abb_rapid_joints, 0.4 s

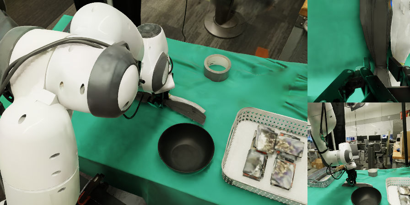R joints 20 23 -6 -128 -10 155 106, 548 115 18, 8 -9 -99, 99 11 7, 32. Camera 10 -227 961, 45 32 -83, 58 -82 0
MoveAbsJ [19.8,23.4,-6.4,-128.3,-9.6,154.9,105.8], vmax, fine, tool0;
g_MoveTo 32.0;

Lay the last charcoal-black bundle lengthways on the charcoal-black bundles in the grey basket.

MoveAbsJ [19.6,23.2,-6.5,-129.3,-10.5,157.1,104.5], vmax, fine, tool0;
g_MoveTo 4.2;
